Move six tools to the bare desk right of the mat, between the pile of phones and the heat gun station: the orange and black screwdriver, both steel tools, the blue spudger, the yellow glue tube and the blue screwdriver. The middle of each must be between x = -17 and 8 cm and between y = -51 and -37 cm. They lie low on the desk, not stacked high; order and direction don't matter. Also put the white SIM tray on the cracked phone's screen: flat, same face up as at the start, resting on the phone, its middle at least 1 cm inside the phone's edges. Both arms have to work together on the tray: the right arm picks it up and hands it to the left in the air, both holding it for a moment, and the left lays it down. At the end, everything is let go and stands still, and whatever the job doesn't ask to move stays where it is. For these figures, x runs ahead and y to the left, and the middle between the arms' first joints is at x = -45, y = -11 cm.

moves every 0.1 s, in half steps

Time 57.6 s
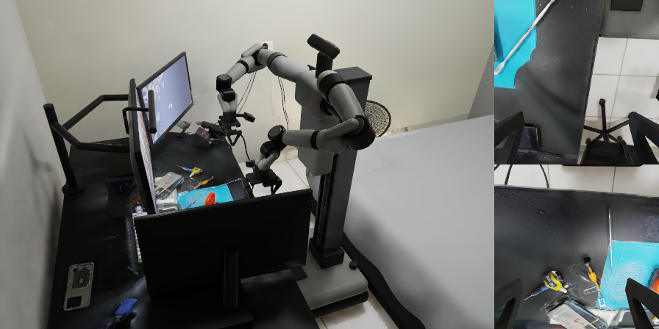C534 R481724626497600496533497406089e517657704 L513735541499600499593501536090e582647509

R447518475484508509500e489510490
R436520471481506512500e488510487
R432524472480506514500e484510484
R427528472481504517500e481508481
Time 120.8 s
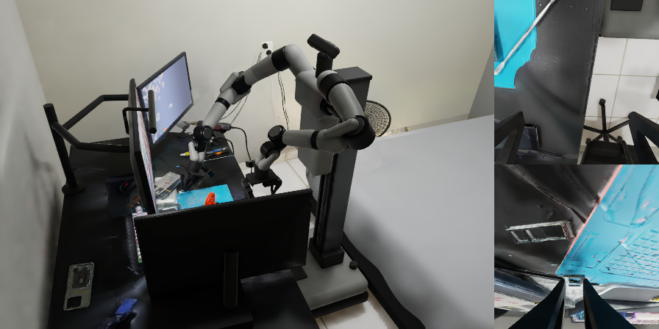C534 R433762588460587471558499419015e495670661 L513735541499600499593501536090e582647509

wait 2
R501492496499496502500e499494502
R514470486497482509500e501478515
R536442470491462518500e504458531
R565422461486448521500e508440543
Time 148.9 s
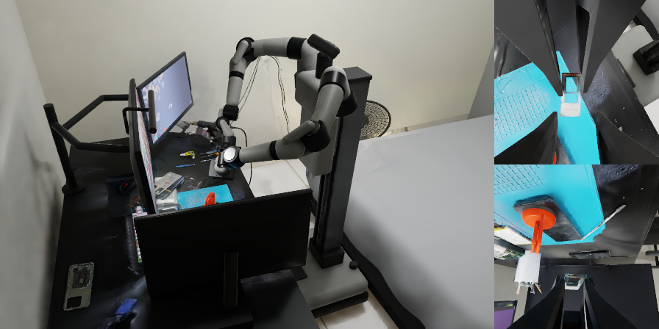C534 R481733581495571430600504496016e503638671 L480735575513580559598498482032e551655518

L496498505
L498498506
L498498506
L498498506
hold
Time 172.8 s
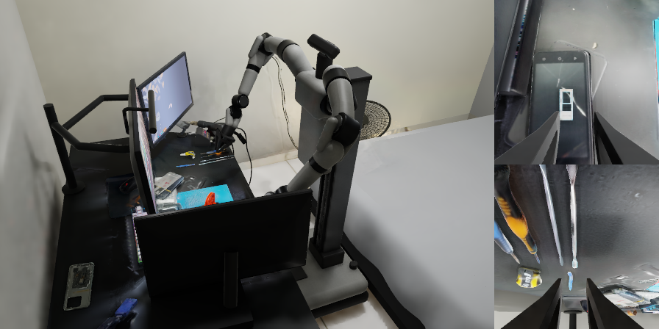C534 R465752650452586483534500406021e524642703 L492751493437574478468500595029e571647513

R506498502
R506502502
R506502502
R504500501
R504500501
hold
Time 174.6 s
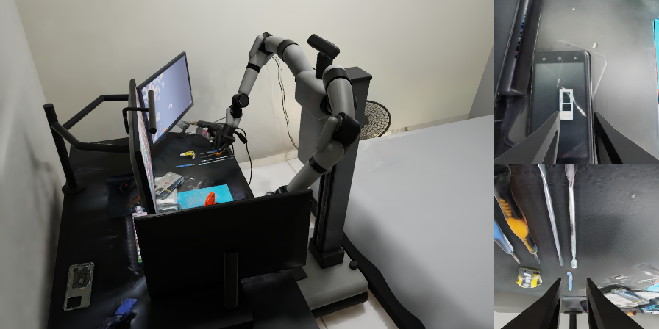C534 R466752650453587483533500406021e525642703 L492751493437574478468500595029e571647513

done
